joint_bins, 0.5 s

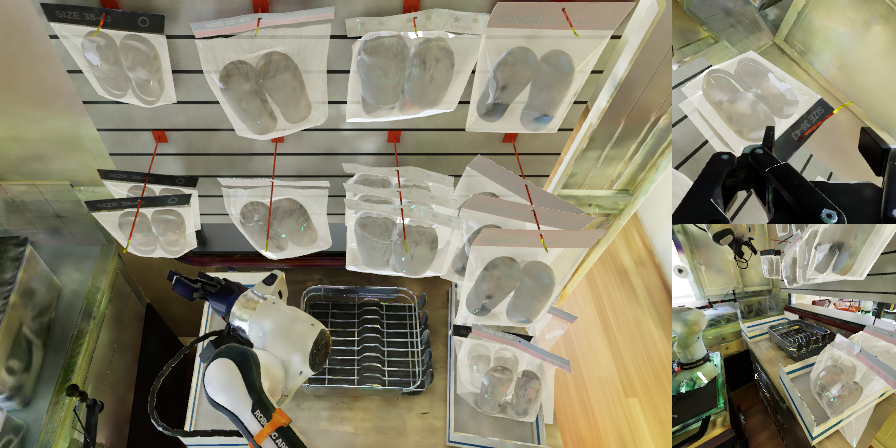R joints 54 -34 -18 -125 50 160 -13, 482 311 641, 52 82 -24, -43 50 76, 68. Camera -16 2 1504, 59 2 -80, 3 -100 0

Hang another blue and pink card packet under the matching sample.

112 125 134 129 106 109 135 208
